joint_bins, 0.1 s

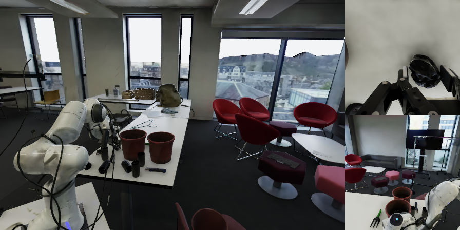R joints 58 57 0 -78 -24 149 40, 433 659 17, 32 11 -94, -59 80 -10, 51. Camera 38 -740 735, 56 78 -28, 82 -57 3

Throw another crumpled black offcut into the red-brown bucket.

128 128 128 128 128 128 128 28
